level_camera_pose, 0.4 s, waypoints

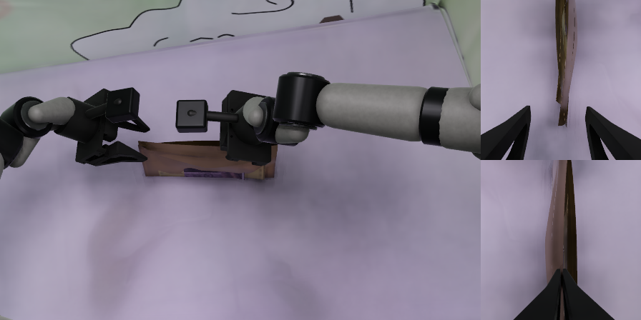R -20 972 406, -38 92 5, 2 -4 100, 2. L -156 989 418, 74 67 -4, -2 -3 -100, 48. Camera 1092, 0 93 37, 100 0 0
R495743351462592505502496600002 L461747354574567496498497400048

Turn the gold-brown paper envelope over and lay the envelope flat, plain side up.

R495743352462592504502496600000 L464749354574567495497496400042
